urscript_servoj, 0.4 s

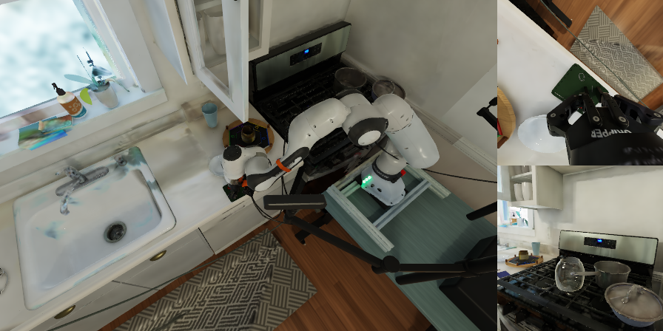R joints 60 48 6 -82 -6 130 30, 657 -305 19, 0 0 -100, 78 63 0, 25. Camera 867 132 1056, -28 -44 -85, -84 54 0
servoj([1.0539, 0.8357, 0.1015, -1.4350, -0.1087, 2.2670, 0.5266])
rq_move(183)

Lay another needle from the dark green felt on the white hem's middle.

servoj([1.0541, 0.8617, 0.1043, -1.4057, -0.1109, 2.2645, 0.5138])
rq_move(185)
